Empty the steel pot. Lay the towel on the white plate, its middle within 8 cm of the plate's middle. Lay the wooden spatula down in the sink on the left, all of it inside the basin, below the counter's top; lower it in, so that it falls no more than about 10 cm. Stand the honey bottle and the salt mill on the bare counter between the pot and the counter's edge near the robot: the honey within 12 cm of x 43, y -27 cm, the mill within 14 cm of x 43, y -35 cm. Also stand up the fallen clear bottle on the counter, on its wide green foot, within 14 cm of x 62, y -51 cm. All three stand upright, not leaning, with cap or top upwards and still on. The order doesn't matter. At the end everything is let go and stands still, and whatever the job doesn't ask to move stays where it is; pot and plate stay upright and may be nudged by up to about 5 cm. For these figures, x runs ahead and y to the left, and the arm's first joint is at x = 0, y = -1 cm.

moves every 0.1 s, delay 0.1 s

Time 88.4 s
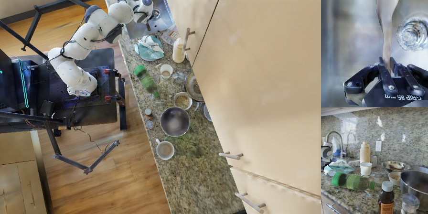C580 R468870501489597523594502535032e422739407

R510507505500498498529
R509507505500497499519
R508507504500498499510
R507505503
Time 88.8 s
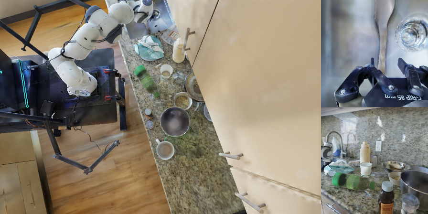C580 R470871502490597524593501536061e423740408

R504502502
R502499501
R500497500
R498497499
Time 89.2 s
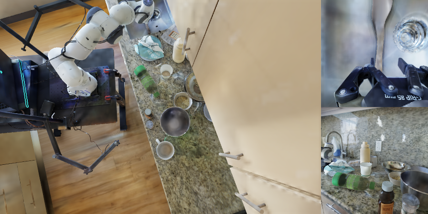C580 R471872503491597524593500537061e423742408

R498498498
R498499497
R498499498
R499499498
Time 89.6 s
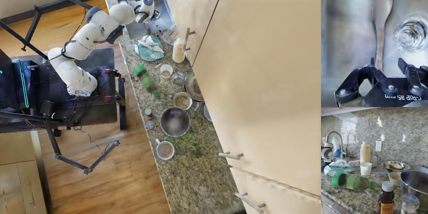C580 R471872503490597523593500537061e423742408

R499498498
R499498498
R499498498
R499498498
R499498498
R499498498
R499498498
R499498498
R499498498
R499499498
R499499498
R499500499
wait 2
